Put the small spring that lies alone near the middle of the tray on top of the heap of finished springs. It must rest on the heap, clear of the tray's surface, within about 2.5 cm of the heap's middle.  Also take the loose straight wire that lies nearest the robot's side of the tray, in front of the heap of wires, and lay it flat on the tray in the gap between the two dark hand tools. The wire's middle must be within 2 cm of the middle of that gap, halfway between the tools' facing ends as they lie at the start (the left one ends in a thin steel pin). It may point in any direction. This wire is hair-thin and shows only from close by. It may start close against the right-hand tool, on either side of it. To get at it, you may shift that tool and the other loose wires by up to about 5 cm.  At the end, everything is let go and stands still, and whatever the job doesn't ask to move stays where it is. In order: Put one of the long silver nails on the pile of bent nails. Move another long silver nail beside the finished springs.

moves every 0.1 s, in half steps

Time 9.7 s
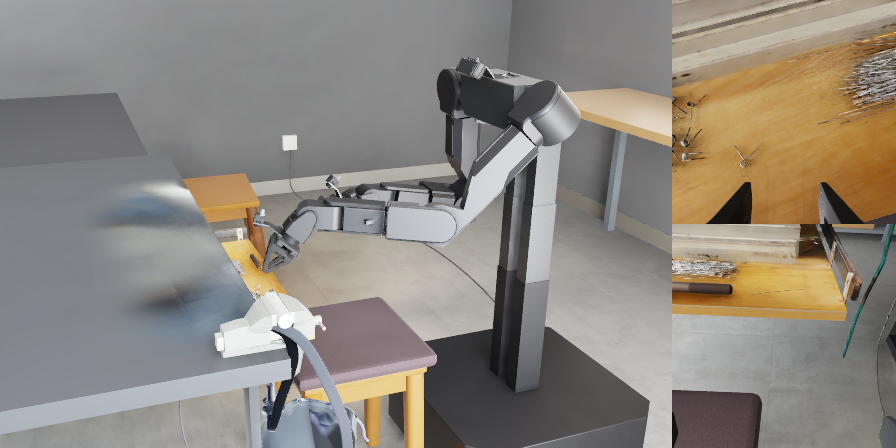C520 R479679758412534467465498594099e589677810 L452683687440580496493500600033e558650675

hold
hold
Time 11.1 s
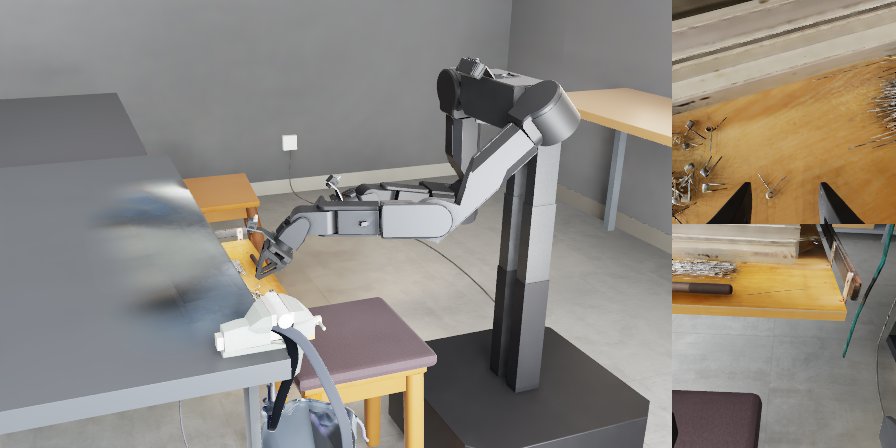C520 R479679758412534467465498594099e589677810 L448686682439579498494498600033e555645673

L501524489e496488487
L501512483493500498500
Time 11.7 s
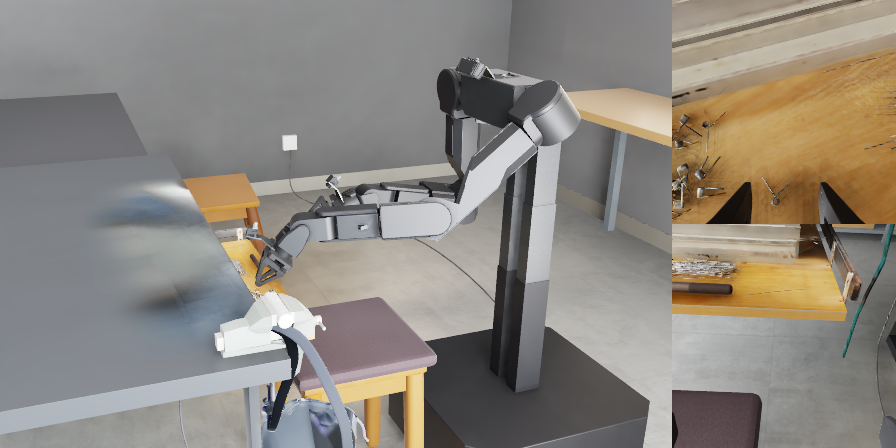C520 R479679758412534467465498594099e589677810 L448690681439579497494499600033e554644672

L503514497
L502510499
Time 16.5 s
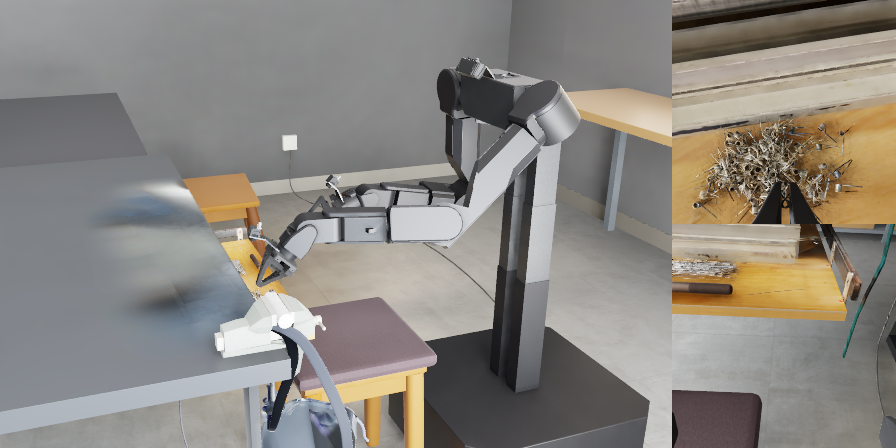C520 R479679758412534467465498594099e589677810 L450683661436576489482500598004e559643661

L499496492
L499496492499500504500
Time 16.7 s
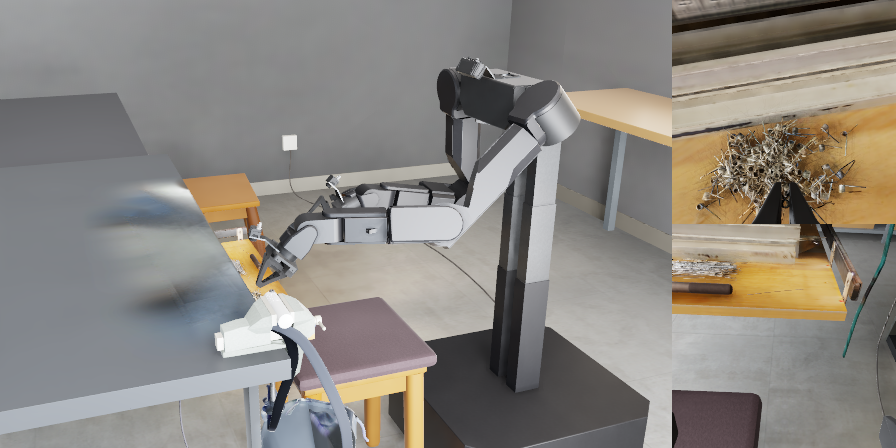C520 R479679758412534467465498594099e589677810 L450682660435576489483500599004e559643660

L498496494
hold
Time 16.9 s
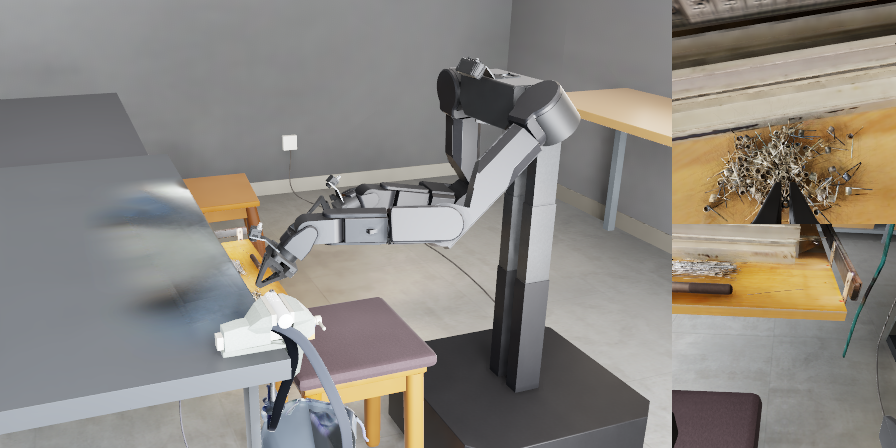C520 R479679758412534467465498594099e589677810 L450682660435575489483500599004e559643660

L499498503
L499498504
L499498504
L499498504
L499498504
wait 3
L492502496
L485504492
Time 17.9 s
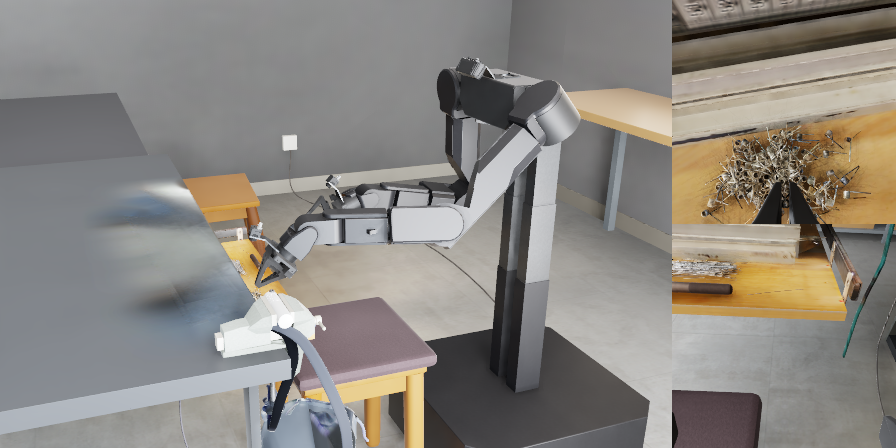C520 R479679758412534467465498594099e589677810 L450683660434574489483500599003e559643660

L486504490
L486498488
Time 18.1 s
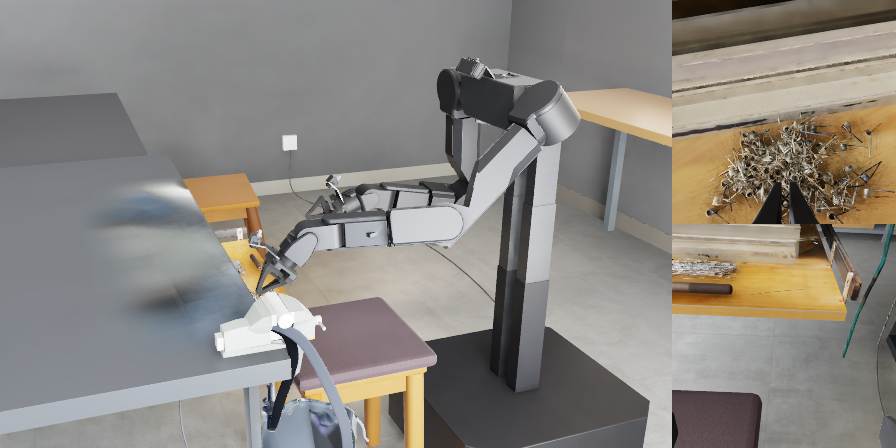C520 R479679758412534467465498594099e589677810 L450686658436576488483500598003e559643660

L480490496
L480494498
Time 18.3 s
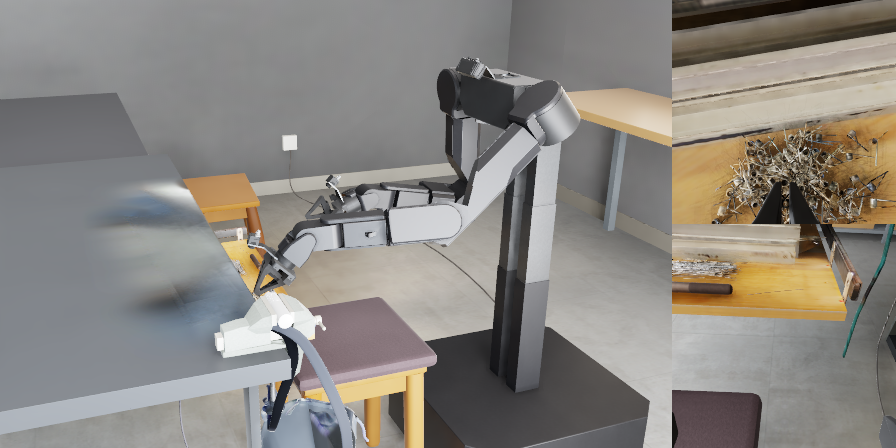C520 R479679758412534467465498594099e589677810 L449686657435575488483501598003e558642660

L485496500
L488498502
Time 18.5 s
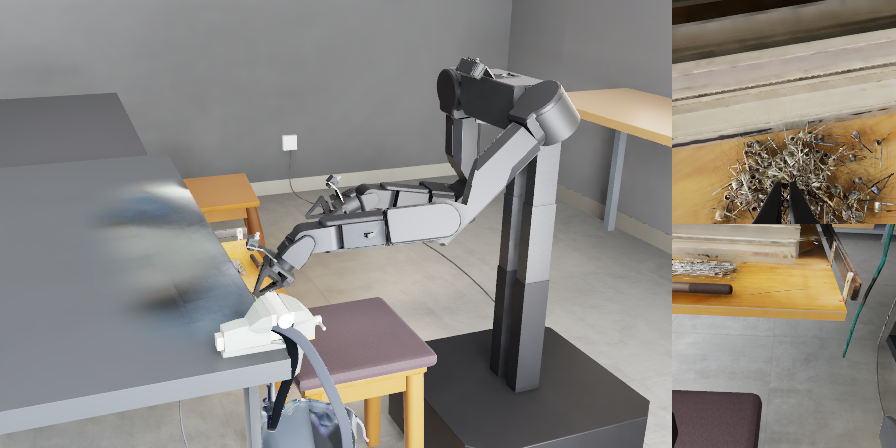C520 R479679758412534467465498594099e589677810 L449687657435575488483501598003e557641660

L488496502
L487492504
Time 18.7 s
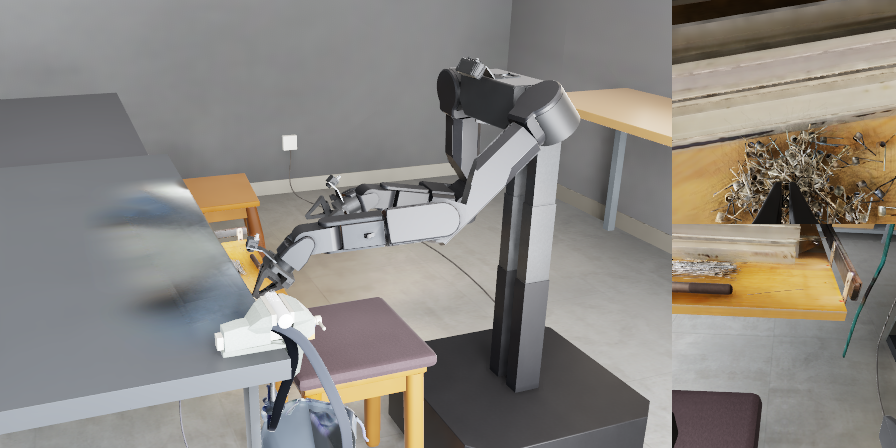C520 R479679758412534467465498594099e589677810 L448688657435575488483501598003e557641660

L490492503
L490492503
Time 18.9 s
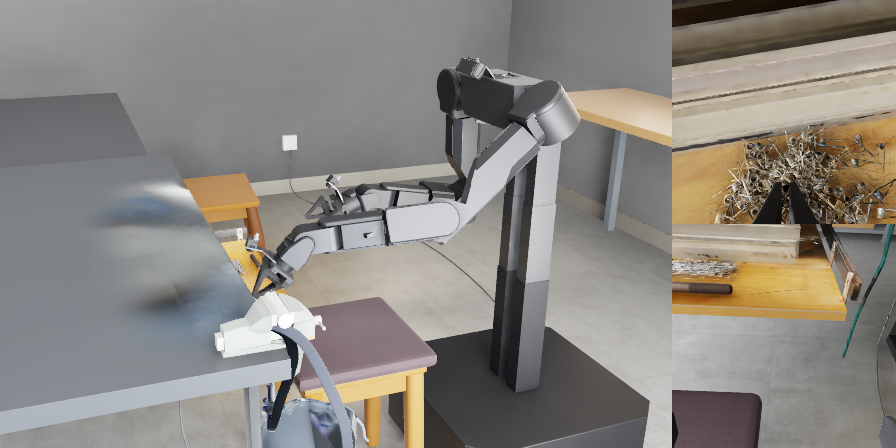C520 R479679758412534467465498594099e589677810 L448688657435575488483501598003e557641660

L493492504
L493492504
L492490502
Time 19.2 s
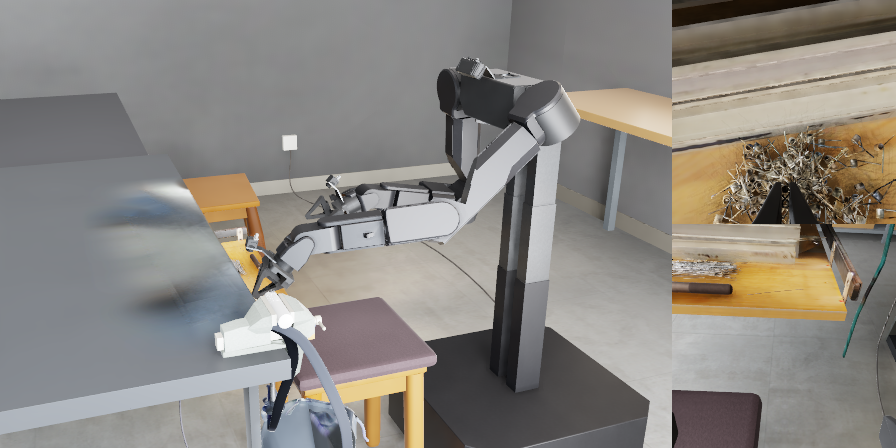C520 R479679758412534467465498594099e589677810 L448688657435575488483500599003e557641660

L492490502
L494490502
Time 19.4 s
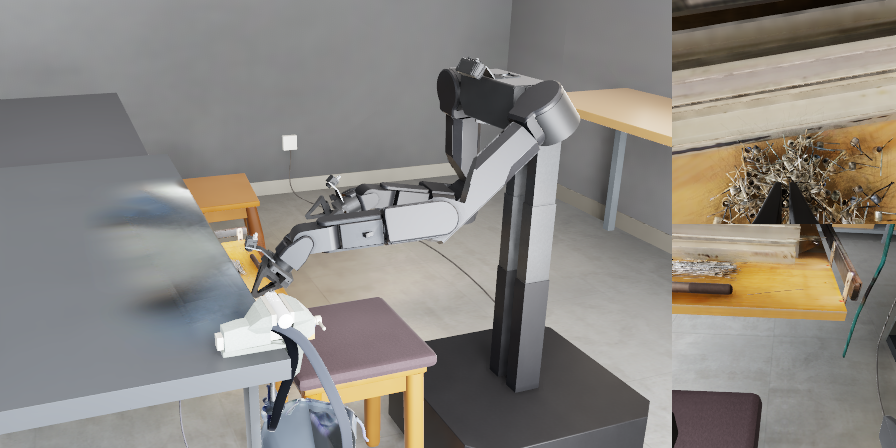C520 R479679758412534467465498594099e589677810 L448687657435575488483500598003e556640660

L496494501
L496496501
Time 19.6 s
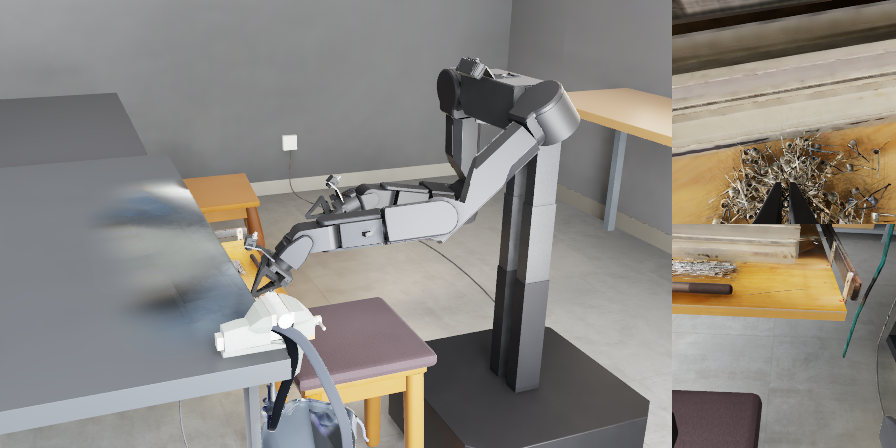C520 R479679758412534467465498594099e589677810 L447687657435575488483500599003e556640661

hold
hold
